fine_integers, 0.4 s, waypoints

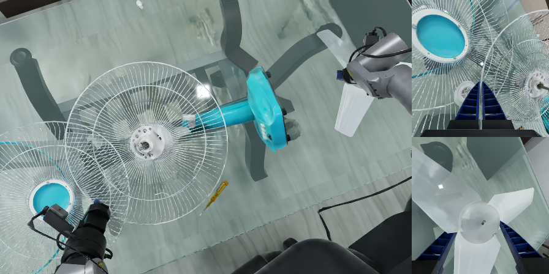R 305 -657 53, 5 -41 -91, -71 -66 25, 91. L 436 184 69, 60 -27 -75, 28 -81 51, 5. Camera 187 -2 1084, 22 -15 -96, -57 -82 0
30495,-65661,5284,25519,-10471,2947,9134,43624,18362,6933,25218,6121,7768,507

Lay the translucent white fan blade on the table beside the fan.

27244,-67621,4326,24843,-11168,2618,5129,43610,18348,6914,25220,6113,7772,0
